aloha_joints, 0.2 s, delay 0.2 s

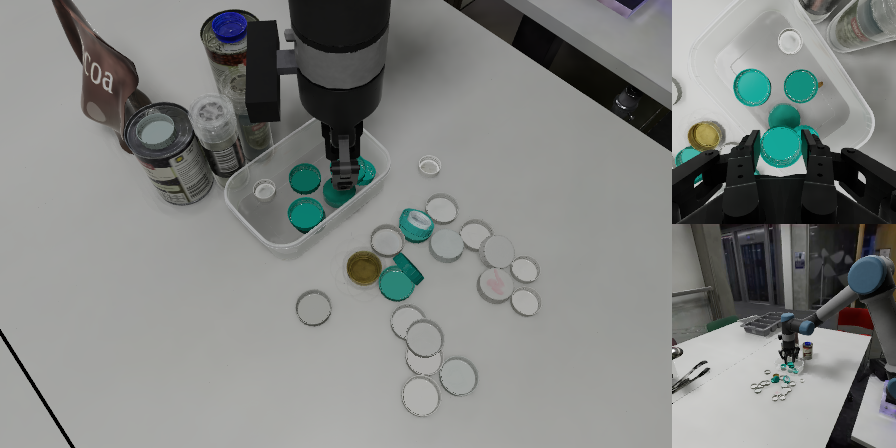R joints -187 -63 105 -131 -90 32, 594 65 83, -1 0 -100, -62 -78 1, 36. Camera 808 298 547, -30 -34 -89, -74 67 -1
[-3.258, -1.099, 1.828, -2.289, -1.572, 0.557, 0.42]

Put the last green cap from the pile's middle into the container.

[-3.328, -1.040, 1.860, -2.388, -1.579, 0.653, 0.00]
